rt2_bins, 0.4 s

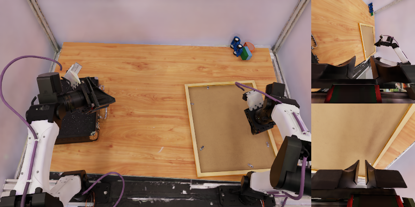R 242 -365 62, 27 5 -96, 37 -93 6, 20. L 256 197 253, 59 -68 -43, -14 -61 78, 51. Camera -171 12 950, 51 3 -86, 2 -100 -2

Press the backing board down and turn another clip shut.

0 113 104 128 128 127 93 198 128 128 128 128 128 128 114
